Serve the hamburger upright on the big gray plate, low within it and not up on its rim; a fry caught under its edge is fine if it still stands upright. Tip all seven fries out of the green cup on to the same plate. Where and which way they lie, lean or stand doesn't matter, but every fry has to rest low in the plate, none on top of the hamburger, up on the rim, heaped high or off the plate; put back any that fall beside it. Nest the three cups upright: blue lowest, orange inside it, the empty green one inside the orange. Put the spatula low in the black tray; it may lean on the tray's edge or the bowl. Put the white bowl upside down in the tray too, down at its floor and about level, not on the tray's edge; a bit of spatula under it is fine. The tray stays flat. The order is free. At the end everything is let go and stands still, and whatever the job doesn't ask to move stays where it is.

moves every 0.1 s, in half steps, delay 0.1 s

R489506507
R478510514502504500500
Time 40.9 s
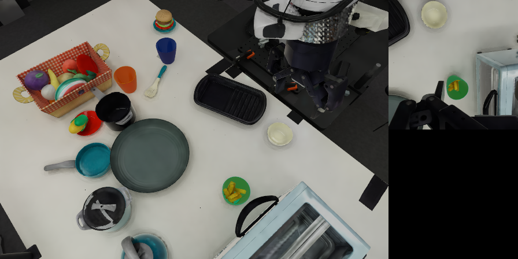C564 R548612314517597484555477419088e596516424

R444526534502508502500
R416538550504512502500
R381554571505516505500
R363564583507518507500
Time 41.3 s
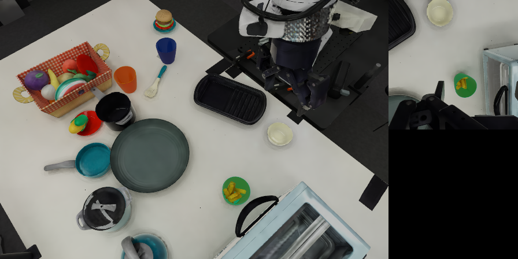C564 R541615318516597484550478416088e594516424

R355570590507518507500
R354572592507518507500
R355570590509520507500
R355568590509520507500
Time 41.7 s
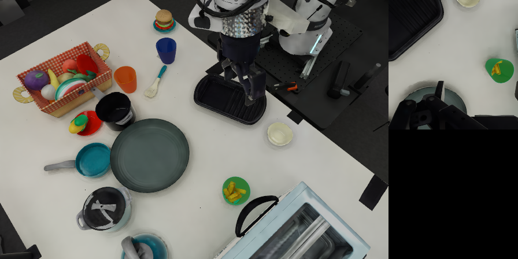C564 R519625331512598486540482410088e589516421

R357566590509520507500
R355564588509520507500
R351562587509520507500
R347562585509520505500
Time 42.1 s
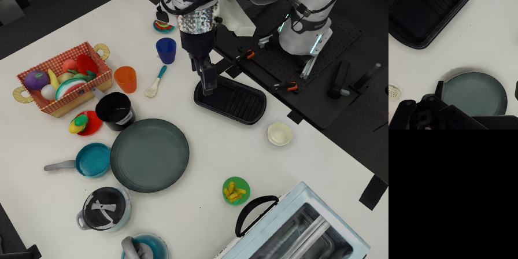C564 R496636348507599489526488404088e579518417

R347564587509520505500
R345566586509520505500
R345570588511520505500
R345570588511520505500
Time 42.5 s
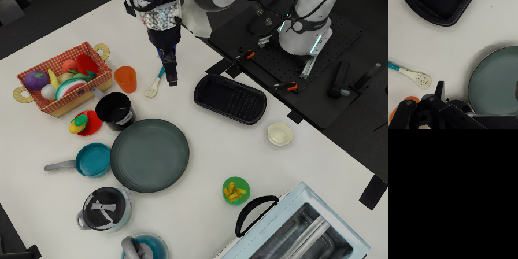C564 R478644361504600492515491402088e568522414

R347572589509518505500
R346574591509518505500
R355572586509516505500
R364568581510514503500
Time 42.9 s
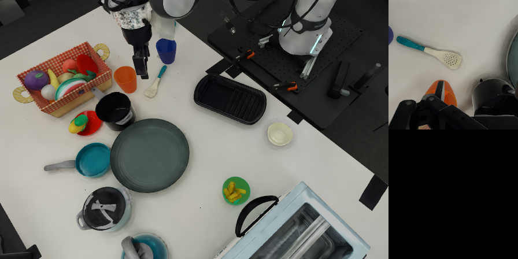C564 R455656377501600496501496400088e553530410

R382558565508510503500
R399550553506508503500
R424534533504504502500
R443524521
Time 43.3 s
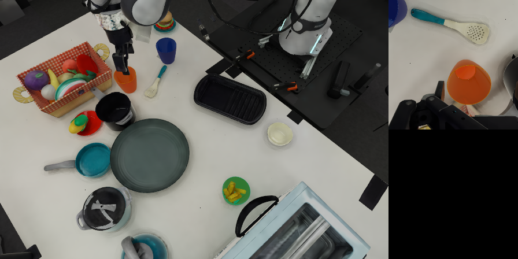C564 R441664387500600500495500400088e543538409

R465510510
R477504503
R486498500
R490498501
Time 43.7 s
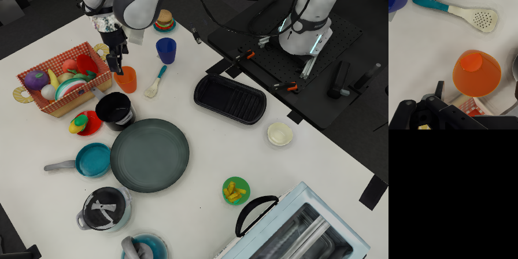C564 R437666388499600500494500400088e540541408

R494498501
R494498501
R496500502
hold
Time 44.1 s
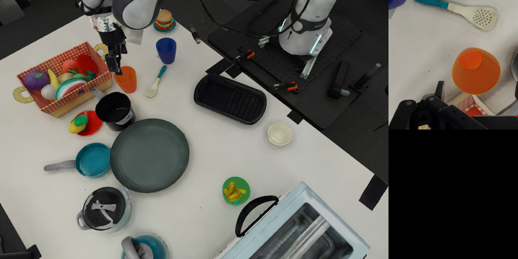C564 R437665388498600500495500400088e540542408

hold
hold
hold
hold
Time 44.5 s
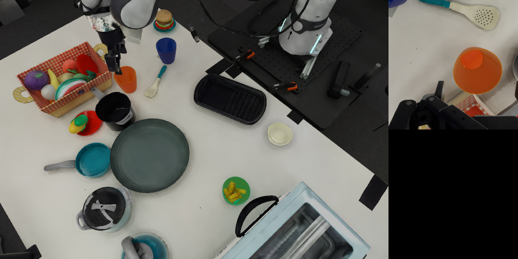C564 R436666389499600501495501400088e539542408

hold
R498510496
R493522493
R491548491
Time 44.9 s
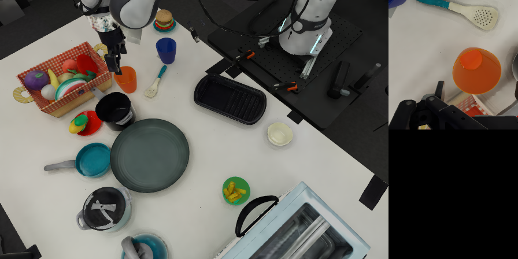C564 R436666388499600500495500400088e539543408

R489570489
R489574489
R489570491
R491552491
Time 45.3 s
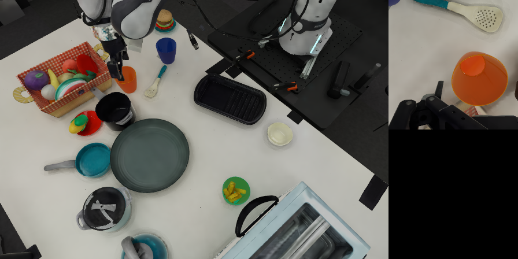C564 R436676388501600501495501400088e535547406

R495536493
R495518491
R495506491
R495500491
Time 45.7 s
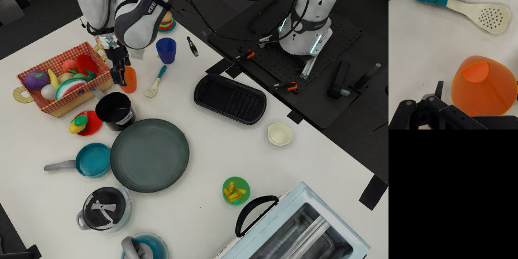C564 R436680388501600501495501400088e533550405

R495500491
R495500491
R497500494
hold
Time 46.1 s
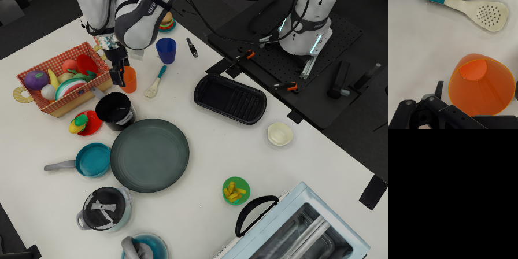C564 R435680387500600501495500400088e533550405

hold
R504502502
R506502503
R506502503
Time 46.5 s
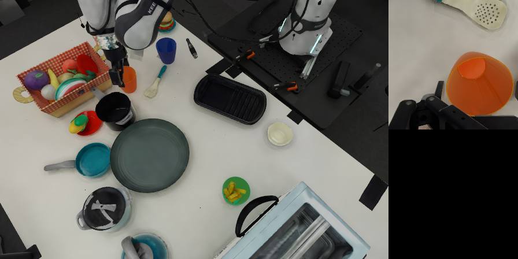C564 R435680387499600500495500400088e533550406

R504500500
hold
hold
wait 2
R502498500500500500473
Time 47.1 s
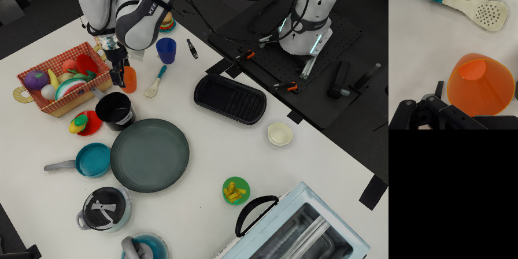C564 R435681387499600500495500400088e533550406

R502496500500500500473
R502496500500500500476
R502498500500500500484
R502486500500500500484
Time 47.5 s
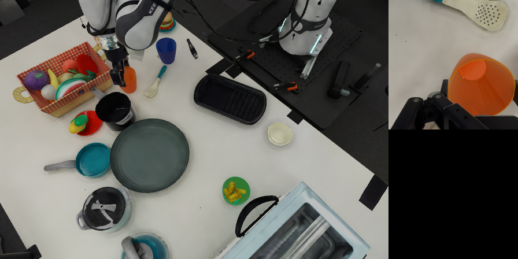C564 R435681387499600500495500400078e534549406

R502472500500500500484
R524456515500508500490
R549444530500516498490
R584428556500534498490
R608414577500550498490
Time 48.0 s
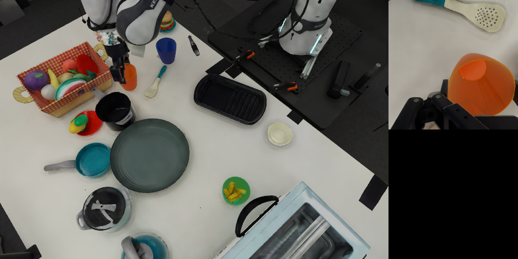C564 R439675390499600500490499400078e538544408

R616400588502562498490
R618390588500566500490
R609402585500560500490
R601418584500554500490
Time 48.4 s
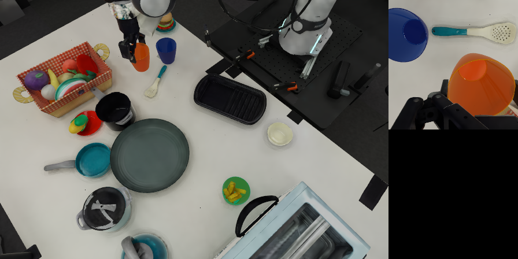C564 R452662403499600499462499408078e550532413

R585446579502542500490
R570468573504534498490
R550484554504524498490
R532492538506516501490
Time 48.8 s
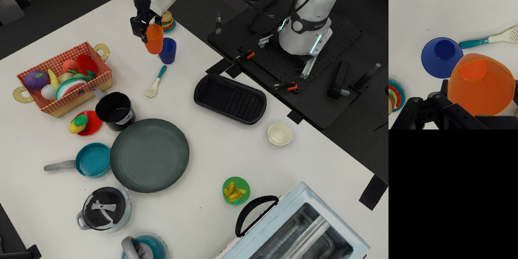C564 R462656414500600498447499415078e560525419

R514494522506510503490
R505492513506508503490
R499490508506506503490
R495488507506504501490
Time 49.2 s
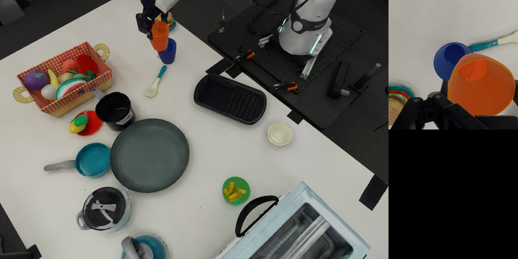C564 R466657416500600498443499418078e562523421

R495488507506504501490
R495488507506504501490
R496490504
R496492502
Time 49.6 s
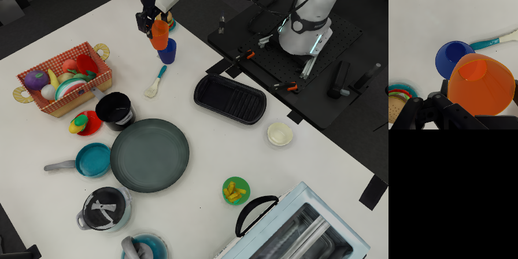C564 R465656417499600500442500418078e562523421

R498496500
hold
hold
hold
